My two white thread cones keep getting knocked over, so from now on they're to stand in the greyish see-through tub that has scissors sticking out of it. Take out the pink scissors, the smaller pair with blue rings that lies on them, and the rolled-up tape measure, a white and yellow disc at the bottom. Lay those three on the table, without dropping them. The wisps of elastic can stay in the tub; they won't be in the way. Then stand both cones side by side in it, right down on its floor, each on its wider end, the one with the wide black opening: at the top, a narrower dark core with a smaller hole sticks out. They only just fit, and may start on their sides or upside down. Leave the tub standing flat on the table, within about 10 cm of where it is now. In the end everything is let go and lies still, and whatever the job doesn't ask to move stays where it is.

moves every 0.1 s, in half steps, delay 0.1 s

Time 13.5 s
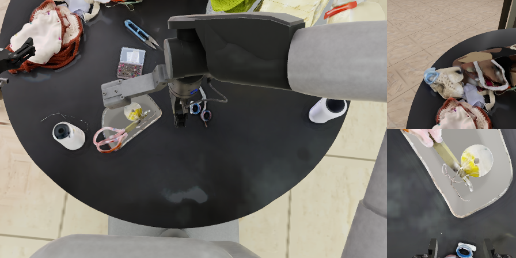C577 R498692304490599495479503598057e568583286 L418672334511556582599501486071e390651203

R455480482495484515508
R446474478494478517507
R456478484496484514505
R457478485497484515507
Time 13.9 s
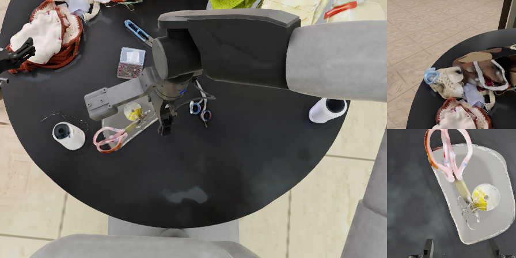C577 R489688300481598489467504594065e568583286 L418672334511556582599501486071e390651203

R444472479495476519506
R457478485496482514500
R461482488497486511500e497516506
R459482484496484514500e497520506
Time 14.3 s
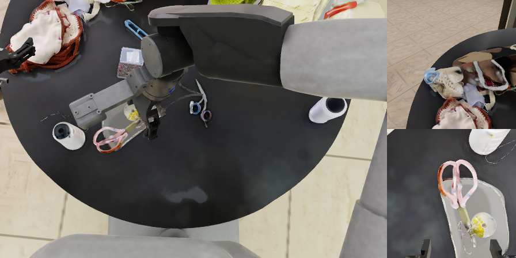C577 R480684296474595484454502589069e566584287 L418672334511556582599501486071e390651203

R458480483495484515500
R473486490496490509500
R478488494498492508500
R480490493499492505500
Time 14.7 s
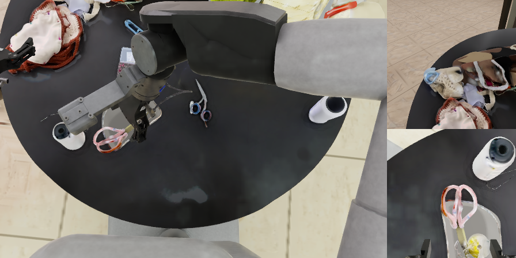C577 R474681293468592479446501584069e565586288 L418672334511556582599501486071e390651203

R480490493499492505500
R483492494499492505500
R486494496499494505500
R489494497
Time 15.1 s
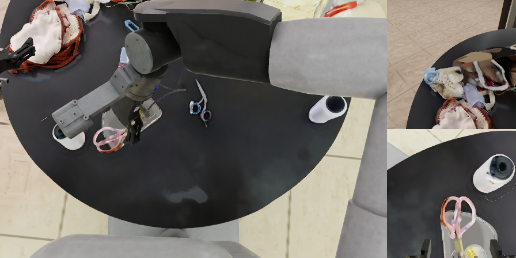C577 R471680292466591476442499581069e564587288 L418672334511556582599501486071e390651203

R489494497499496503500
R489494497
R489494497499496503500e502512503
R493496500e504512502
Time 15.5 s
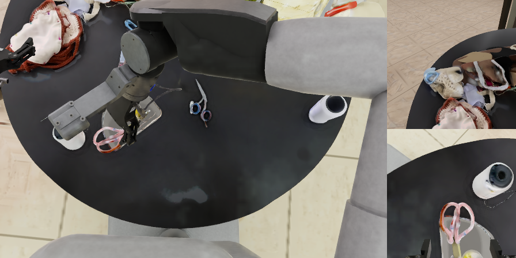C577 R469679291466591475439499579070e563587288 L418672334511556582599501486071e390651203

R497498502
R500498504
R501498502
R501498502
hold
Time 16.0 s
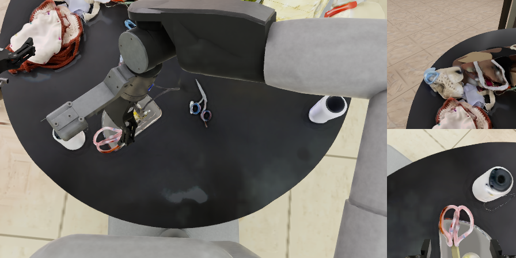C577 R468679291465590475439499580070e563589289 L418672334511556582599501486071e390651203

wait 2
R488524491495496503500
R475548480491494505500
R482544480492496502500
R481546479496498500500
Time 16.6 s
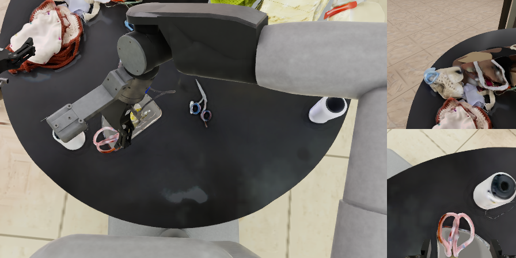C577 R465685288464588470437501578070e561594290 L418672334511556582599501486071e390651203

R475556480497498502500
R482544480e485548506
R490532487e493542504
R487524489
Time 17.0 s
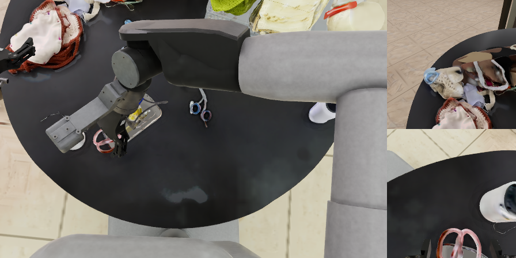C577 R462692286463588469436501577070e557600291 L418672334511556582599501486071e390651203

R493518492499500498460
R497508495499500498460
R500504500502500499460
R500504500500500500460
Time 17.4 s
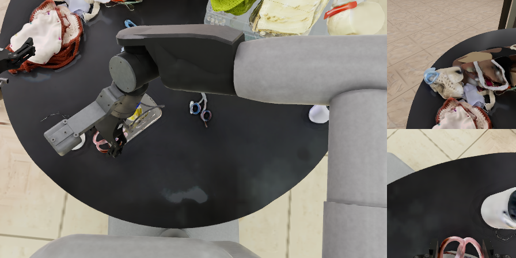C577 R461694285464588469437501577052e557603291 L418672334511556582599501486071e390651203

R499502498500500500460
R501502497500500500460
R501478497
R502456499
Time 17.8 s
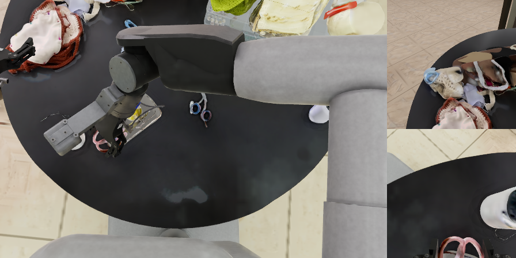C577 R461694284464588468437502577052e557601291 L418672334511556582599501486071e390651203

R498432504
R497426506e519480496
R498452504e515494498
R497480502
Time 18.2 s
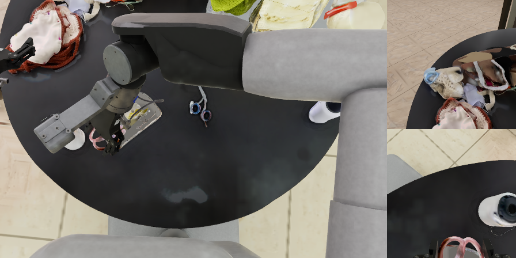C577 R461682285464588469437501577052e559598291 L418672334511556582599501486071e390651203

hold
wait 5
R522482494503508494490
R544466489504518486490
R557458486507522484490
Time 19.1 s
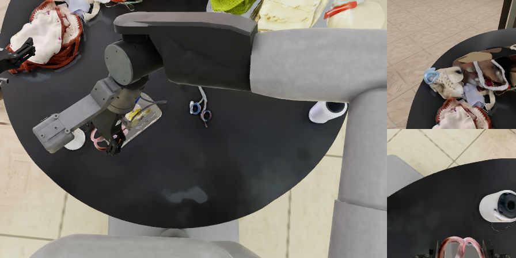C577 R465679283466590472442504581052e563595290 L418672334511556582599501486071e390651203

R562462488509524483490
R550470487506518487490
R553478488506520487490e541492488
R561482486507524484490e545496486
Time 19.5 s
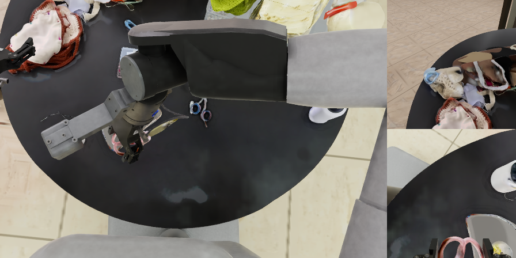C577 R477674281473595482457505590052e572590287 L418672334511556582599501486071e390651203

R545486486506518490490
R548494487506518487490
R562500483506524483490
R547500485505518488490e521484488
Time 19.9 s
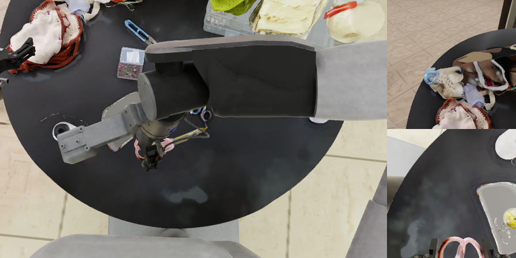C577 R489672278482598490473505596052e578589285 L418672334511556582599501486071e390651203

R542514485504516491490e517490490
R555528491507520484490
R554530485504518486490
R542542485503516489490e505494497
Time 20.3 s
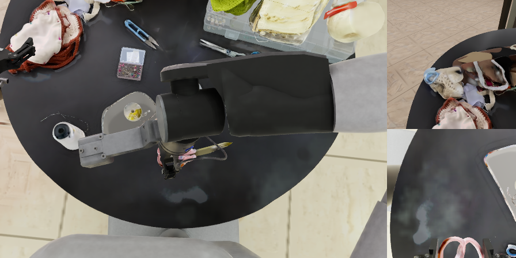C577 R498676275488599494486504599052e581589284 L418672334511556582599501486071e390651203

R541556488505516488490e496494500
R542564490505514488490
R529542490502508492490
R522546490500506493490e480486505
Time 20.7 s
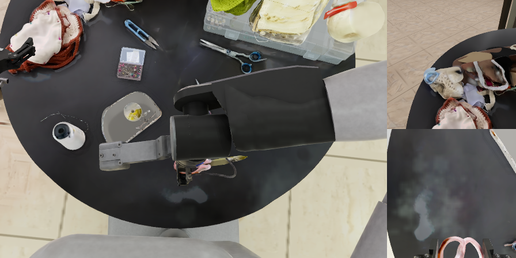C577 R505686274495600498496502600052e581589284 L418672334511556582599501486071e390651203

R521560493501508495490e470486508
R528564493502508492490
R522548494500506493490
R512540493e470494508
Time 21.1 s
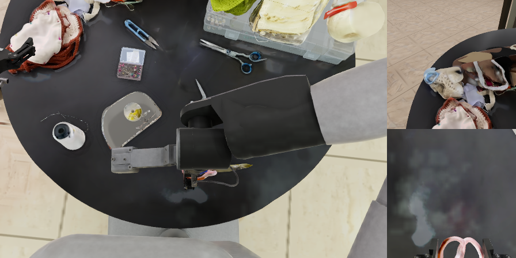C577 R509697273498600500501500600052e577589285 L418672334511556582599501486071e390651203

R505536497e467488507
R506532503502500496490
R504526502
R502522499
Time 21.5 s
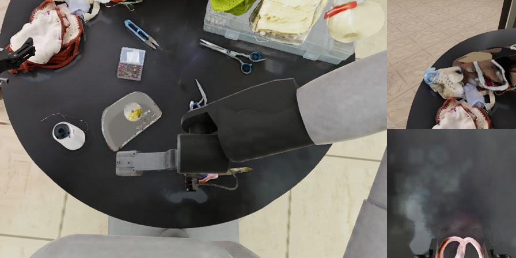C577 R509703272499600500502500600052e573589287 L418672334511556582599501486071e390651203

R503518501
R503516501
R503514501500502500490e488500502
R501514502e488500502
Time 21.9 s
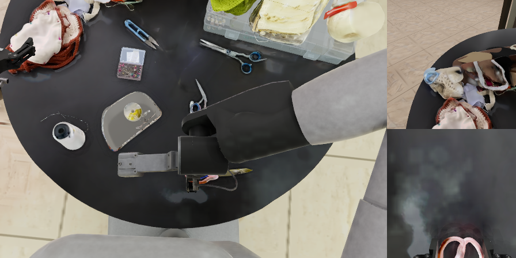C577 R510706272499600499502501600052e572591287 L418672334511556582599501486071e390651203

R504512502
R501512502
R500508500501502497517
R500504500502502499517
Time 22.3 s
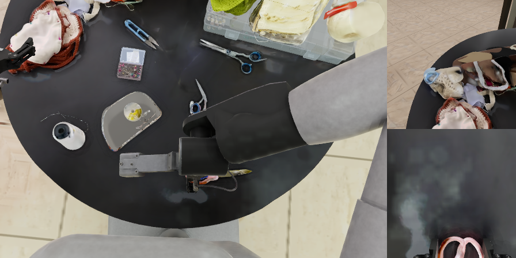C577 R510708272500600500503500600053e571591288 L418672334511556582599501486071e390651203

R498502501500500500515
R500500500
hold
hold
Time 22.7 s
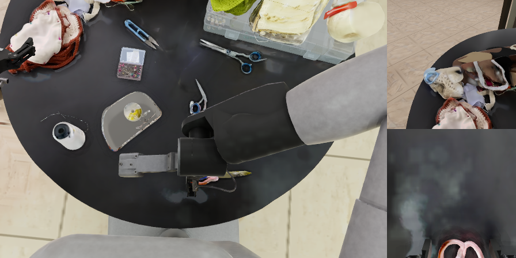C577 R510708272500600499503501600068e571590288 L418672334511556582599501486071e390651203

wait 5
R498470504
R496440505501504502500
R475436517509516508500
R463448528514526513500
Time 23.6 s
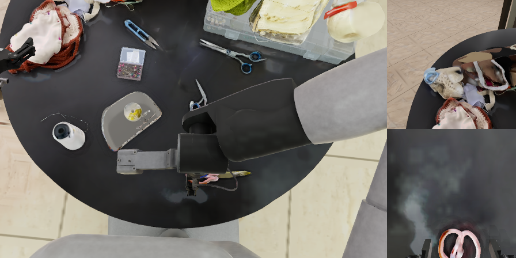C577 R509700273499600502509499600068e572586286 L418672334511556582599501486071e390651203

R455464530515528514493
R455474530515528514493
R458480527513528515492
R458482527513528515495
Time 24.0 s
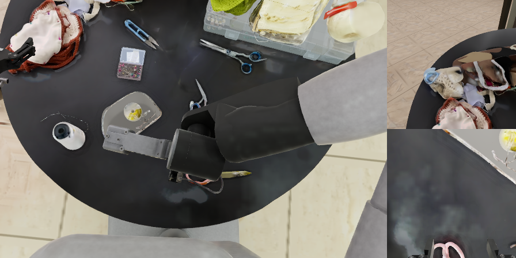C577 R500694280490599513531490594061e571583285 L418672334511556582599501486071e390651203

R457482525512530514493
R456482523512530514495
R455484526515528514495e487534514
R457484525512528514500e490544515
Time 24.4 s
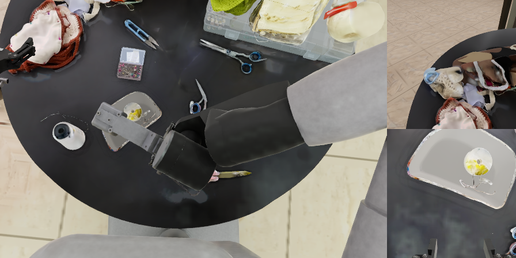C577 R492690287485595528552484584054e569584286 L418672334511556582599501486071e390651203

R471494505503516510500
R473494506505514509500
R473490513508518509500
R472490511507516508500e484526509
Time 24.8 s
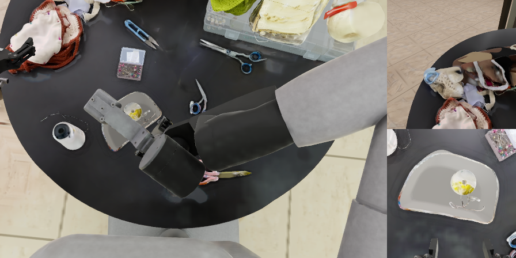C577 R487688290483592534565484574053e567590288 L418672334511556582599501486071e390651203

R481494506505510504500e491526508
R482498501503508505500
R483496503503508505500
R486496503502508503500
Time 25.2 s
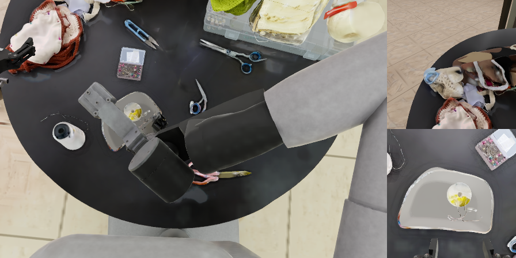C577 R484687292483590539571484569053e565593289 L418672334511556582599501486071e390651203

R488496502502506503500
R488496502502506503500
R488496502502506503500
R488496502502506503500
